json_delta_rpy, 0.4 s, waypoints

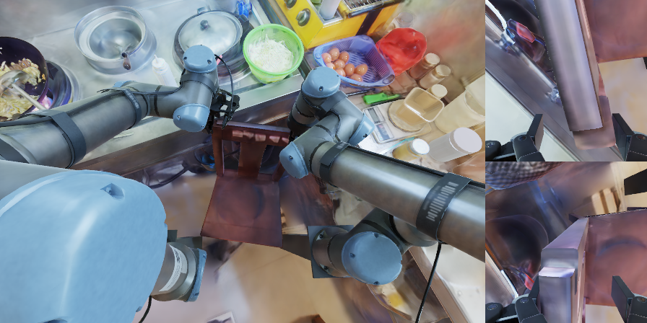R 387 -182 74, 0 0 -100, -99 15 0, 65. L 454 98 74, 0 0 -100, -93 37 0, 65. Camera 68 12 765, 32 -2 -95, -3 -100 2

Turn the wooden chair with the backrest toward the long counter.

{"right": {"position": {"x": -14.4, "y": -17.7, "z": 1.6}, "rotation": {"roll": 0.0, "pitch": 0.0, "yaw": -4.2}, "grip": 0.73}, "left": {"position": {"x": 5.7, "y": -25.0, "z": 1.1}, "rotation": {"roll": 0.1, "pitch": 0.0, "yaw": -7.2}, "grip": 0.73}}
